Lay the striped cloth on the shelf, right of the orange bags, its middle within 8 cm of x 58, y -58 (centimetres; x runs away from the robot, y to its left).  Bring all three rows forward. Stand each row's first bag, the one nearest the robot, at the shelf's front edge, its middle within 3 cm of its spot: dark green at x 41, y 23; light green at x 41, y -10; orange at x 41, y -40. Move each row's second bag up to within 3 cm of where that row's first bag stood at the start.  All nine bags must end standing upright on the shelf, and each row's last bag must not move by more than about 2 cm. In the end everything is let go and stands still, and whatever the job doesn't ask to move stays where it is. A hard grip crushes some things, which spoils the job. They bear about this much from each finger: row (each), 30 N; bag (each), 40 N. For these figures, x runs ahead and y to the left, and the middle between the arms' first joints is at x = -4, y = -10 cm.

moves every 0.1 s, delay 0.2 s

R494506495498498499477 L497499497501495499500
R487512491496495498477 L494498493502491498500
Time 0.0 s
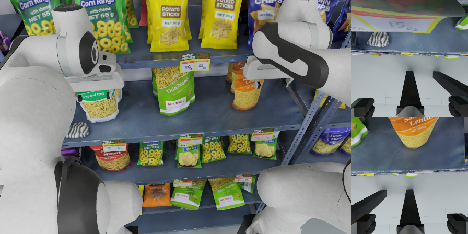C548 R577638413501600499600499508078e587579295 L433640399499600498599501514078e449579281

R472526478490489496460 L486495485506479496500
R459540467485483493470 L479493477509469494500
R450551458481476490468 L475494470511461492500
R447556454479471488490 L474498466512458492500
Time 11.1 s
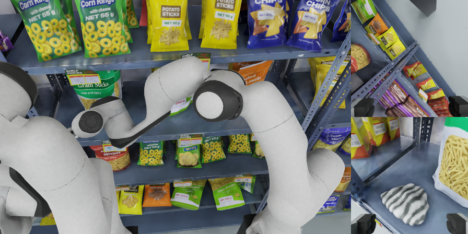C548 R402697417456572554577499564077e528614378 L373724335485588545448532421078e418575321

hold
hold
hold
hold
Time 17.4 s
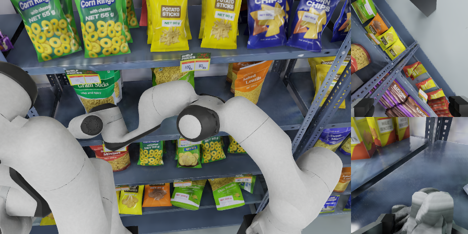C548 R388710427445566551571504571035e519640380 L373724335485588545448532420078e418575321

R502504498
R502504498
R502504498
R502504498
R504499496
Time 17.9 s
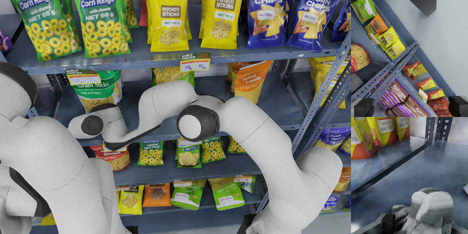C548 R388710427445566551570504571035e520639380 L373724335485588545448532420078e418575321

R507495494
R518486489499501498500
R529477484499502497500
R550471482497505495500
R568468482496508494504
R588468488495512493500
R600469494495515492500
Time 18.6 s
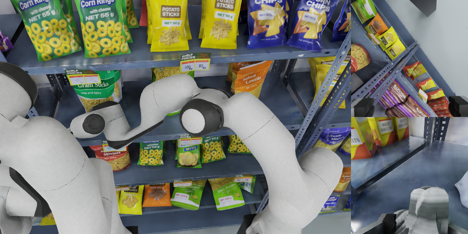C548 R393707425447568550571504570033e523631381 L373724335485588545448532420078e418575321

R608472499494518492504
R611475501493520493500
R611479501492522494500
R609481500492523496500
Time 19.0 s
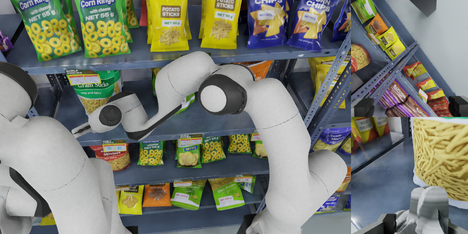C548 R417701427456574552579503562032e535610382 L373724335485588545448532420078e418575321

R607483499492524498500
R604483498491525500500
R603484496490526502500
R602484495490526503500
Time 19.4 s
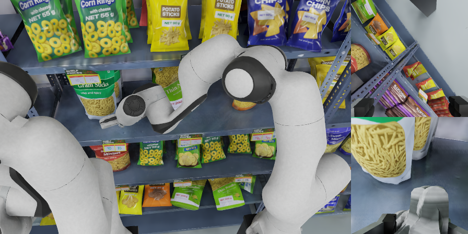C548 R447699432471580553590503544032e549595378 L373724335485588545448532420078e418575321

R601486493490528505500
R600487492491529506500
R599488490491530507500
R598489488491531509500
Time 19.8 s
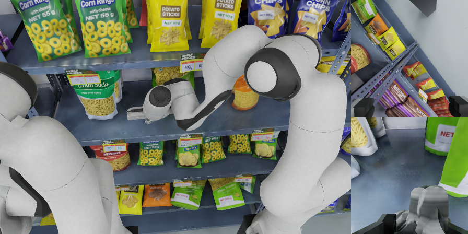C548 R475698435482585550598509520032e561584371 L373724335485588545448532420078e418575321

R597489487491533511500
R596490487491534512500
R596490487492536514500
R594491488494537515500
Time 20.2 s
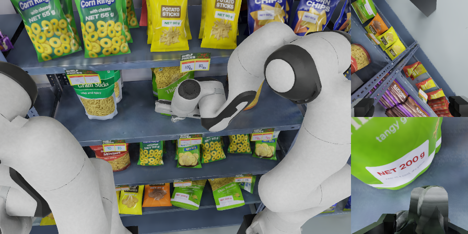C548 R504698436490589544598517490032e570578362 L373724335485588545448532420078e418575321

R594491491496538516500
R593491493497539517500
R591490497499540518500
R589490499501539518500
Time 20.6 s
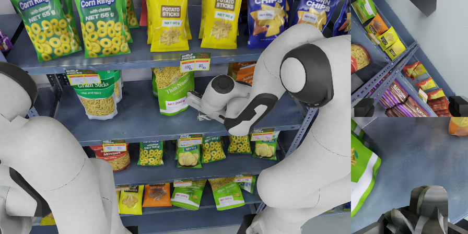C548 R533698437492591540585527454032e577574355 L373724335485588545448532420078e418575321

R589489502504537516500
R588489504506537516500
R587488506508536514500
R586487506509535513500
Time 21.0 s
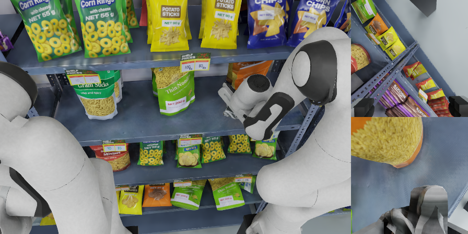C548 R561697440492590542556539427032e583573352 L373724335485588545448532420078e418575321

R586488504510532510500
R585490503511530509500
R582493506511527508500
R578497510510525507500
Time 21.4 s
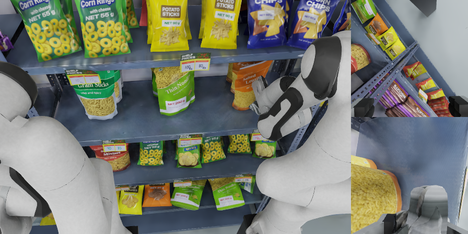C548 R589694444497586552521551417032e589573351 L373724335485588545448532420078e418575321

R561504528508519505500
R545509547506514504500
R526514567504508503500
R516519578503505503500
